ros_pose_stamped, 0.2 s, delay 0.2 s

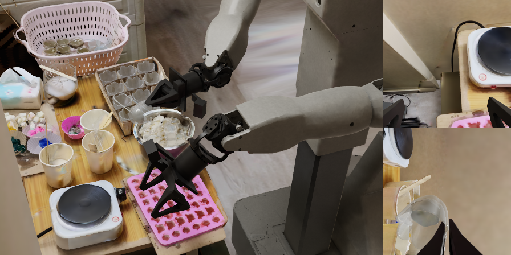R 520 -11 179, 94 34 2, -3 2 100, 5. L 599 278 166, 78 7 -62, -2 -99 -14, 89. Base. Head -9 58. Camera 793 1135 1173, -23 -70 -68, -95 32 0
right_pose: {position: {x: 0.5197, y: -0.0115, z: 0.1788}, orientation: {x: 0.394, y: 0.579, z: 0.580, w: 0.417}}
right_gripper: {position: 0.0046}
left_pose: {position: {x: 0.5987, y: 0.2779, z: 0.1660}, orientation: {x: -0.898, y: 0.040, z: -0.433, w: 0.058}}
left_gripper: {position: 0.0893}
base: {forward: 0.0000, left: 0.0000, turn_left: 0.000}
head: {pan: -0.150, tilt: 1.007}

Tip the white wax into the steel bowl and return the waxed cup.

right_pose: {position: {x: 0.5081, y: -0.0021, z: 0.1670}, orientation: {x: 0.363, y: 0.514, z: 0.635, w: 0.449}}
right_gripper: {position: 0.0000}
left_pose: {position: {x: 0.5987, y: 0.2780, z: 0.1657}, orientation: {x: -0.898, y: 0.040, z: -0.434, w: 0.058}}
base: {forward: -0.0001, left: -0.0002, turn_left: 0.000}
